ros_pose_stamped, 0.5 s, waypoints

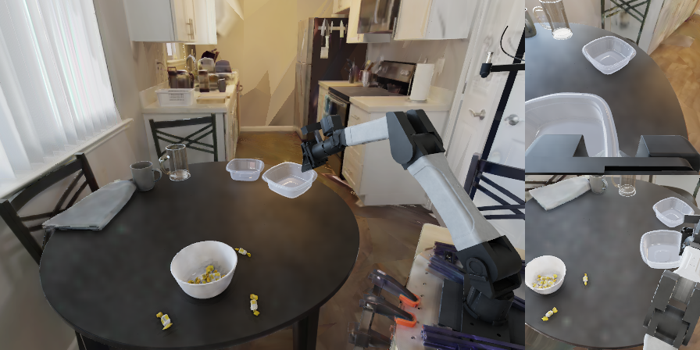R 559 -341 140, 82 -21 -54, -24 -97 2, 16. Camera 134 573 560, 52 -75 -41, -83 -56 0
pose: {position: {x: 0.5594, y: -0.3413, z: 0.1401}, orientation: {x: 0.871, y: -0.102, z: 0.476, w: 0.066}}
gripper: {position: 0.0159}

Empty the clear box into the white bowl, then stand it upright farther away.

pose: {position: {x: 0.5623, y: -0.3786, z: 0.0869}, orientation: {x: 0.863, y: -0.126, z: 0.488, w: 0.024}}
gripper: {position: 0.0119}
